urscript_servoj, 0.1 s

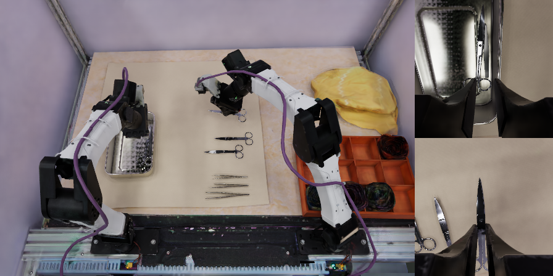R joints 32 131 116 -52 -21 -48, 424 0 79, 10 51 -85, 99 -13 3, 10. L joints -6 86 61 -39 1 -9, 325 271 98, 42 -6 -90, 5 -100 9, 21. Camera -162 27 960, 48 3 -88, 1 -100 -3
servoj([0.5560, 2.2926, 2.0297, -0.9071, -0.3751, -0.8305]) # right
rq_move(227) # right
servoj([-0.0971, 1.4954, 1.0615, -0.6803, 0.0225, -0.1604]) # left
rq_move(196) # left

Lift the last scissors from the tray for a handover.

servoj([0.5793, 2.3917, 2.1000, -1.0278, -0.3553, -0.9608]) # right
rq_move(255) # right
servoj([-0.1117, 1.5443, 0.9384, -0.6127, -0.0413, -0.1219]) # left
rq_move(199) # left
